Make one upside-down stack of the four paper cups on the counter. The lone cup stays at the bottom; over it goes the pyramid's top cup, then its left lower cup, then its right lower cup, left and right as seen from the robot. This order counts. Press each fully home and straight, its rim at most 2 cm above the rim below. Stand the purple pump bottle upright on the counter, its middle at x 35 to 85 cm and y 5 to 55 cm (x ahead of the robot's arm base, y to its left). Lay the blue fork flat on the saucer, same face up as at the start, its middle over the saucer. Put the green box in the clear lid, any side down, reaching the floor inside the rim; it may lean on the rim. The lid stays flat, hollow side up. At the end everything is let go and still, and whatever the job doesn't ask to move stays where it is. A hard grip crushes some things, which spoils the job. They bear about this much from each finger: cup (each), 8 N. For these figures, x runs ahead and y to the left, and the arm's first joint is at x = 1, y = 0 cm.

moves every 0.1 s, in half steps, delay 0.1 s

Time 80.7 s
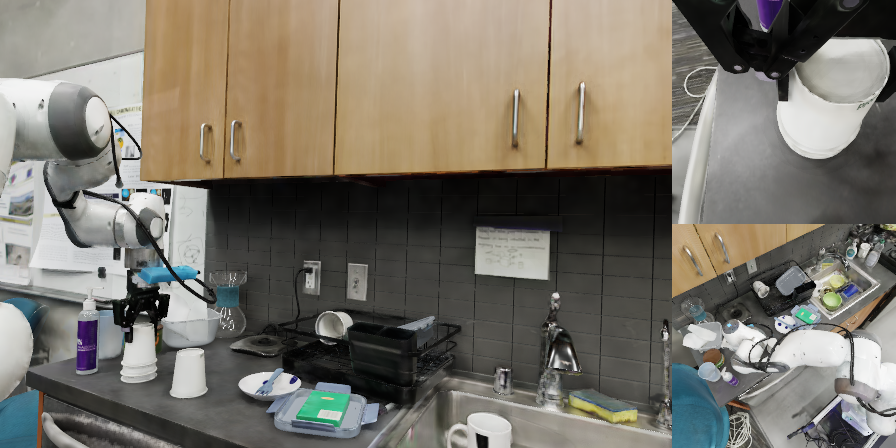C500 R383573504500600499451499413063e390466392

R495518517
R495514517
R495512517
R493510516
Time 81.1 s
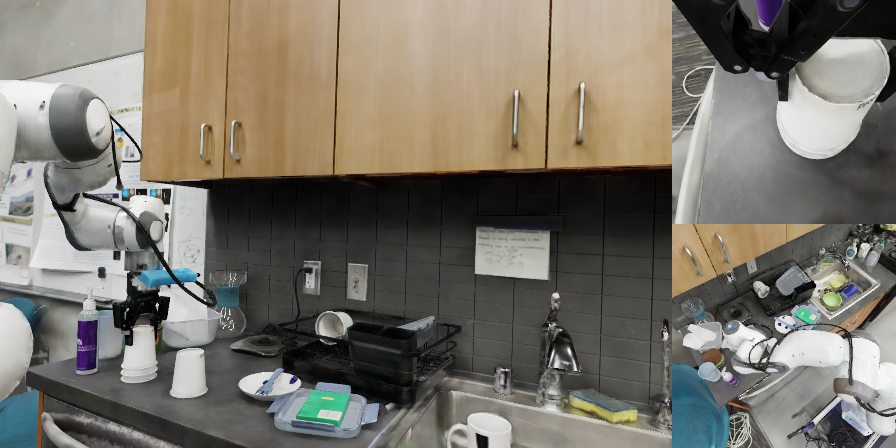C500 R383574505500600499451500413063e390467392

R495510514
R498510511
R499510510
R499510507
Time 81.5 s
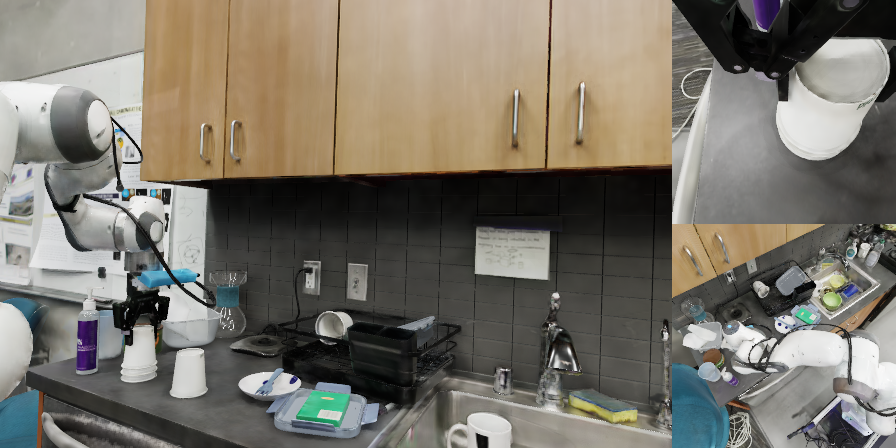C500 R382574506500600500451500413063e390467393

R500508506
R500508503
R501508501
R500508500
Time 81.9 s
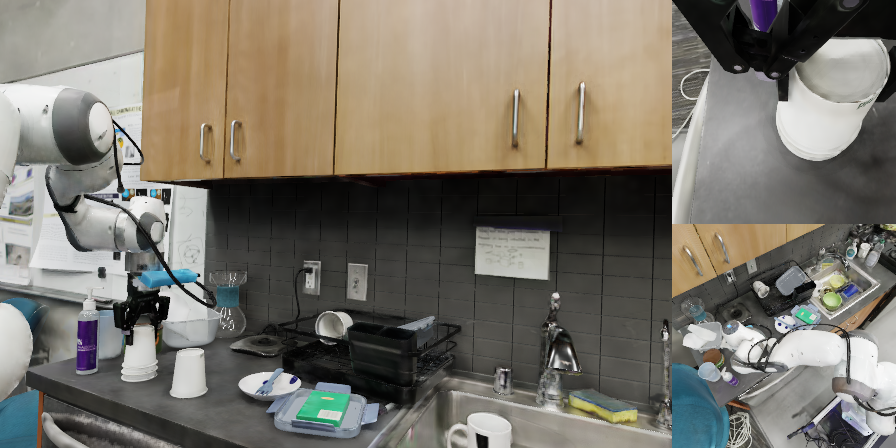C500 R382574506500600500452500413063e390468393

R500508500
R500508500
R501508499
R501508499
R501508499
R501508499
R501508499
R501508499499500499517
R501508499499500499517
R501506499499500499515
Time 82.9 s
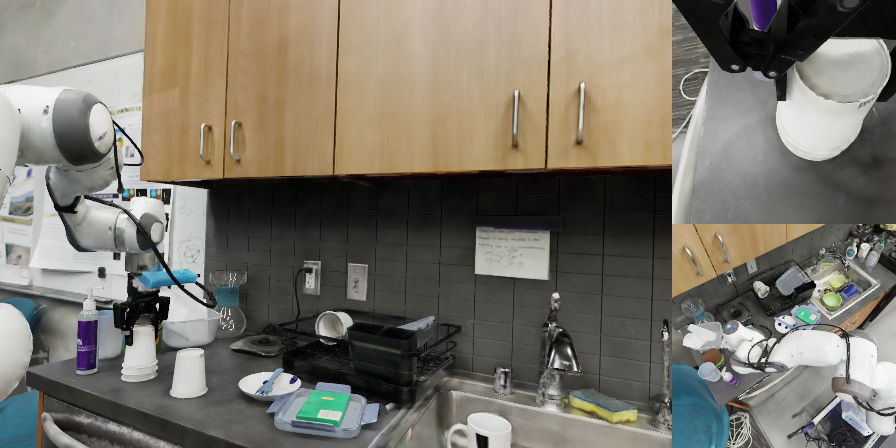C500 R382576506500600500452500413075e390468394

R501494499500500500505
R500482500
R501478499
R501480496
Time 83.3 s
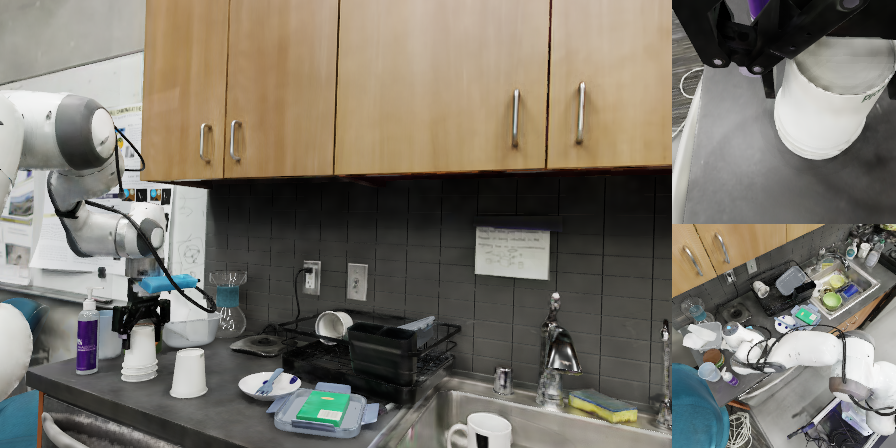C500 R382577508500600500452500413080e390469395

R501486490
R501490487
R502494486
R502498486
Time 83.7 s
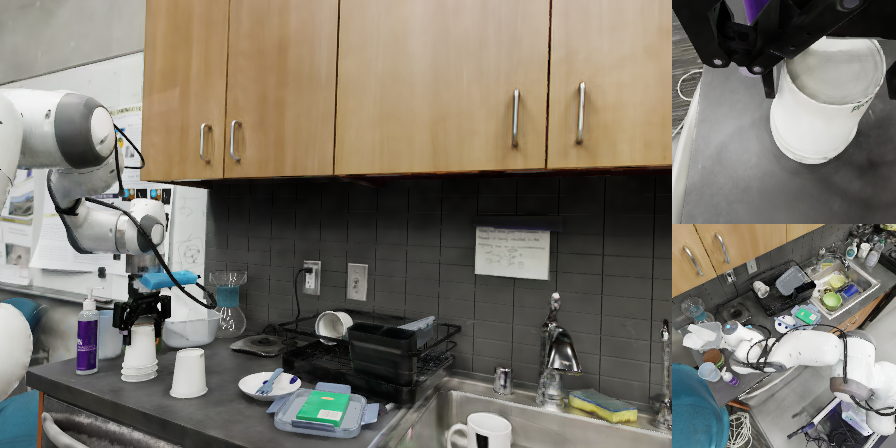C500 R382575508500600501452500413080e390468394

R502464489
R504428490
R529428481
R554440471
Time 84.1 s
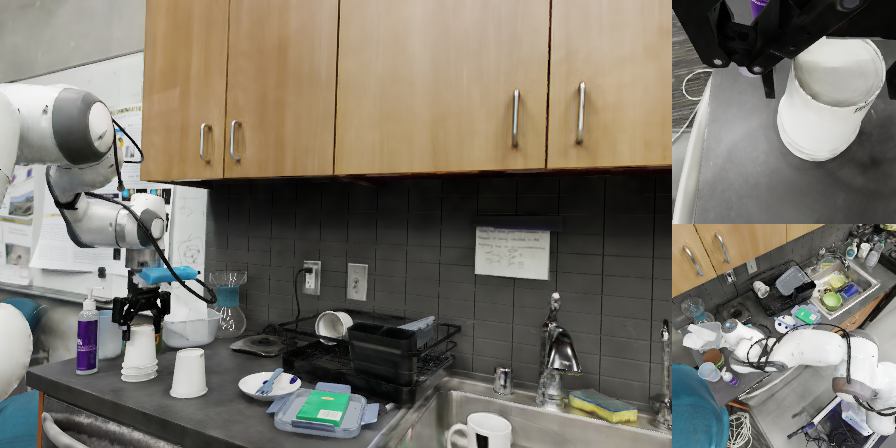C500 R383569506500600499451499413080e391466392

R572466461
R585494450
R586512446
R586518446
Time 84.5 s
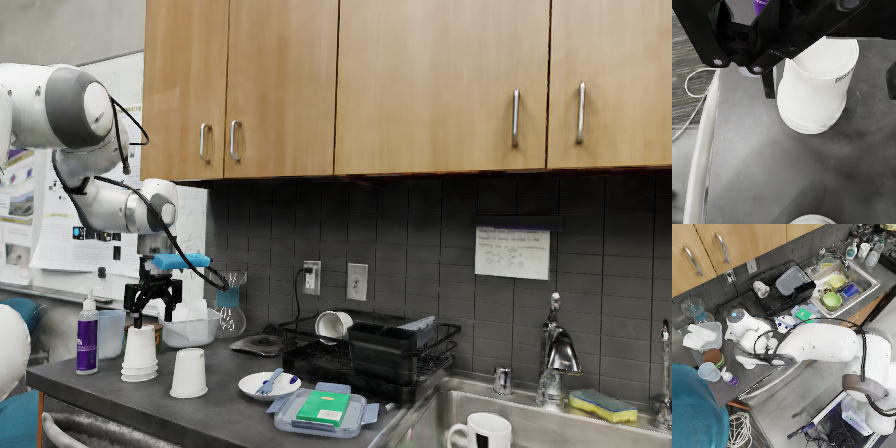C500 R394564500499600498450498413080e394462386

R561514464
R560514465506496500500
R558512467506496500500
R561512467506496500500
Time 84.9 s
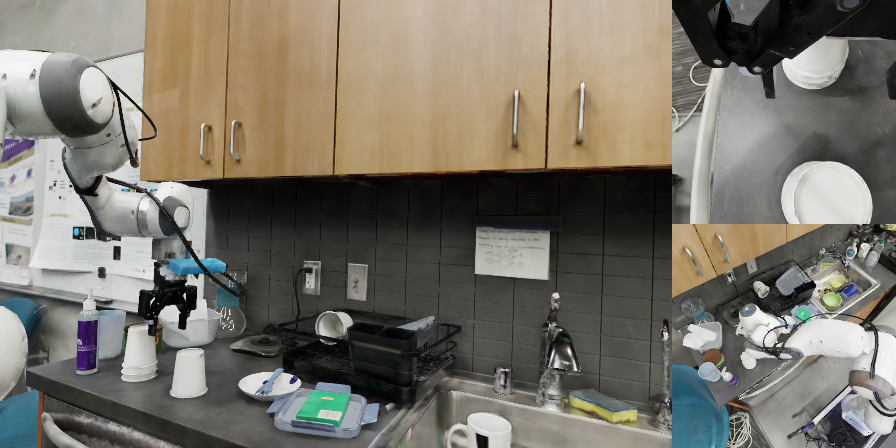C500 R404566493500600497451498413080e396460382

R560510471506496500500
R553508476506498500500
R542506482506498500500
R534504488506498500500
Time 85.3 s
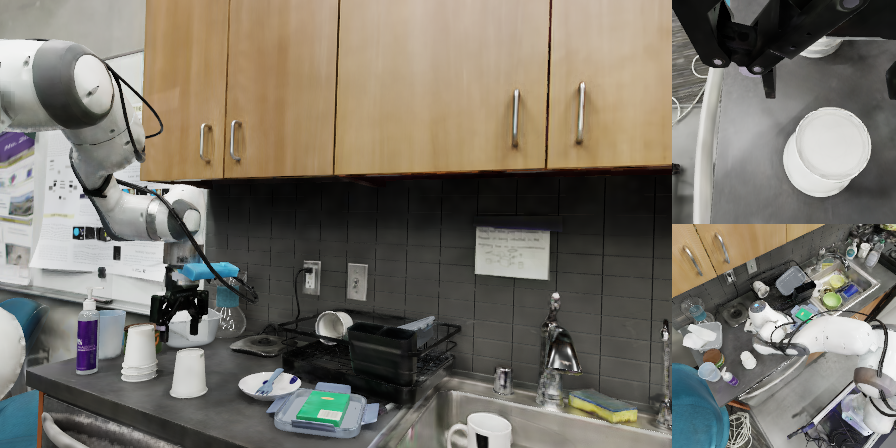C500 R413568488500600497451497413080e398458379

R527504492506496500500
R523502496506496500500
R521502498506498500500
R521502498506498500500
